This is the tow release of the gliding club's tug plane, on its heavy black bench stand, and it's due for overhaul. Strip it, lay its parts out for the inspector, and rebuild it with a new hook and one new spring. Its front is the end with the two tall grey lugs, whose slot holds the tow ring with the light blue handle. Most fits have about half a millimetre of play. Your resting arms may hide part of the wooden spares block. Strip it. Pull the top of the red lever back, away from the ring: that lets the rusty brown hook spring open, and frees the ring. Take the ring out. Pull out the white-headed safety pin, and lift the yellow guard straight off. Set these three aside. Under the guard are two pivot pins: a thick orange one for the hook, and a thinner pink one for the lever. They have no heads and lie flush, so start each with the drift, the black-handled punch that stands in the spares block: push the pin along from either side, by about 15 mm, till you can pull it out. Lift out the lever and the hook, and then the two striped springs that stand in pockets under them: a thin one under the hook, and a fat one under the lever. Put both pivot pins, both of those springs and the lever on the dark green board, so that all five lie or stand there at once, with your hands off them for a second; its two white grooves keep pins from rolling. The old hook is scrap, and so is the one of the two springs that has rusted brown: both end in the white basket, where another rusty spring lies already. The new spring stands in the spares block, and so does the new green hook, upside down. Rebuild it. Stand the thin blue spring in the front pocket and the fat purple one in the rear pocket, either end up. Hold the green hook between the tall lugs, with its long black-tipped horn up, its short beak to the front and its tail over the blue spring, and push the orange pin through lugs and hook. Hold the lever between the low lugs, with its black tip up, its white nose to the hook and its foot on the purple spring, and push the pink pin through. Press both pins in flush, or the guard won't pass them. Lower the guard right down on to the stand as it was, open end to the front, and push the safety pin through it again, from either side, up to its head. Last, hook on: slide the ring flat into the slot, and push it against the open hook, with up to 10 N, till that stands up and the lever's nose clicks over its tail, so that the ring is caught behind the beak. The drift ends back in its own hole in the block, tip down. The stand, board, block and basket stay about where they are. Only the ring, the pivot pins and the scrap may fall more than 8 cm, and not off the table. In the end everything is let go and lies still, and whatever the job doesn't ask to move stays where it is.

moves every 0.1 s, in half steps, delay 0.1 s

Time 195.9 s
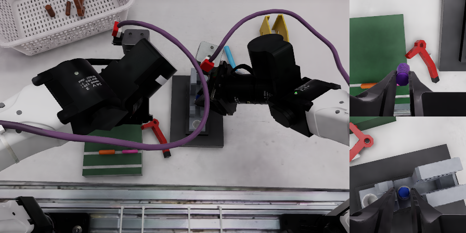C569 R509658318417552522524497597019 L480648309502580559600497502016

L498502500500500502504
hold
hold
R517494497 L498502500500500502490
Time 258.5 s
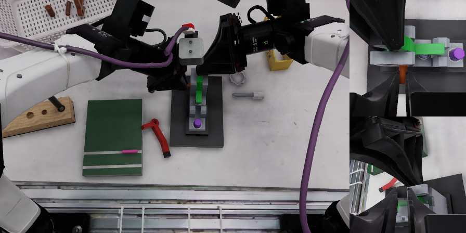C569 R509642328403522486499551586011 L506658325586551499502494400009

R500498502 L514494501
L514494501
L514494501
L514494501
R500500502 L516492501
L516494501
L516494501
L516494499
L516494499
R500502502 L516494501
L518492500
L518492500
R500504502 L518494500
R500504502 L518492500
R500504502 L518494500
R500504502 L518492500
R500504502 L518492502
R500504502 L518494500
R500504502 L518494500
R500504502 L518494500
R500504502 L518492500
R500504502 L518492500
R500504502 L518494500
R500504502 L518492500
R500504502 L518492502
R500504502 L518492500
R500504502 L518492500
R500504502 L518492500
L518492500
R500502502 L518490500
L518490500
R500500502 L518488500
L518488500
R500498500 L519488498
L519486498
L519486498
L519486498
L518488500
L518490502
L516492503
L516492503503502496514
L516492503503500496511
L512492502501500496508
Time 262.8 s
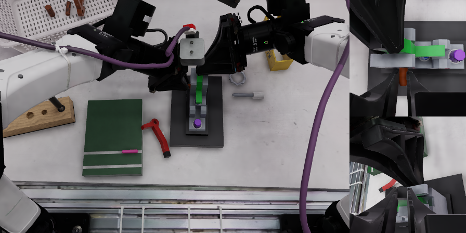C569 R509642328403522486499551586011 L507658326586551499501496400016

L505494497
L505494497
L505494497
L505494497
L505494497
L505494497
L505494497
L495496497498500500500
L484498497497500504500
L476500497497500505500
L472502498496500507500
L466504497496500509500
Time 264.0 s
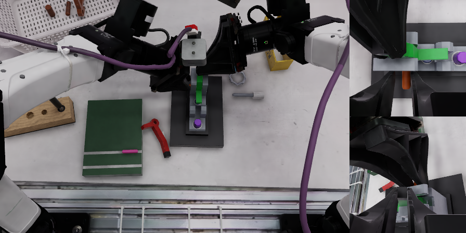C569 R509642328403522486499551586011 L507658326586551500501498400021

L460506496494498511500
L456508493491498513500
L453510493491496515500
L451510492489496514500
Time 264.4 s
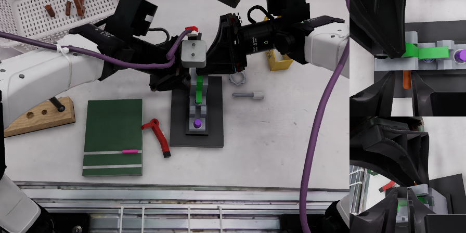C569 R509642328403522486499551586010 L507657326586551499498501400021

L453510491489494514500
L457508491489494512500
L461506492489494512500
L461506492489494512500
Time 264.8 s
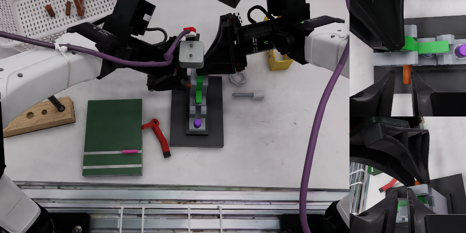C569 R509642328403522486499551586010 L506658327585552498498501400021

L463506493488494510500
L463506493488492510500
L467506491488494510500
L476504489492496509500
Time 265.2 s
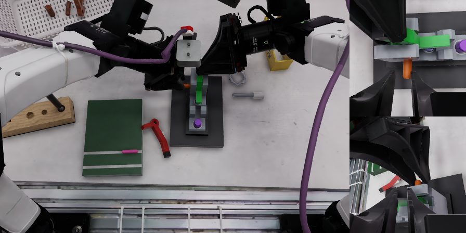C569 R509642328403522486499551586010 L504658327585553498499499400021

L484502489495498507500
L490500488497498505500
L496496491
L499496494
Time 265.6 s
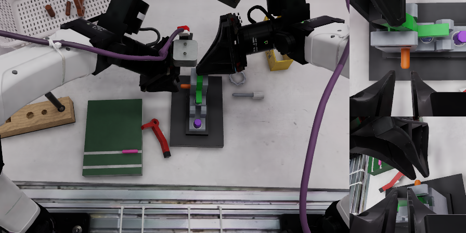C569 R509642328403522486499551586010 L501659326583556498501496400021

L501498496
L501504496
L501506496
L501506496
